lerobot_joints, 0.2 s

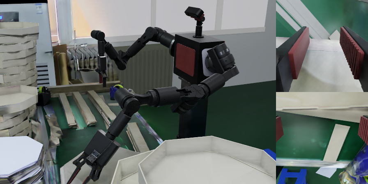R joints -69 61 125 -111 45 142 15, 444 -427 188, 0 2 -100, 2 -100 -2, 86. L joints 21 47 -70 -20 -58 57 -39, 826 701 209, 61 -1 -79, 60 -64 48, 40. Camera 938 1678 920, -32 -88 -34, -94 34 0
{"right_j1.pos": -68.5, "right_j2.pos": 61.1, "right_j3.pos": 124.9, "right_j4.pos": -110.9, "right_j5.pos": 45.0, "right_j6.pos": 142.3, "right_j7.pos": 15.3, "right_grip.pos": 100, "left_j1.pos": 21.4, "left_j2.pos": 47.3, "left_j3.pos": -69.8, "left_j4.pos": -20.1, "left_j5.pos": -57.6, "left_j6.pos": 56.9, "left_j7.pos": -38.6, "left_grip.pos": 46}

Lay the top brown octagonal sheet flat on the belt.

{"right_j1.pos": -68.0, "right_j2.pos": 61.0, "right_j3.pos": 124.7, "right_j4.pos": -110.7, "right_j5.pos": 44.9, "right_j6.pos": 142.4, "right_j7.pos": 15.4, "right_grip.pos": 100, "left_j1.pos": 21.4, "left_j2.pos": 47.3, "left_j3.pos": -69.8, "left_j4.pos": -20.1, "left_j5.pos": -57.5, "left_j6.pos": 56.9, "left_j7.pos": -38.6, "left_grip.pos": 49}
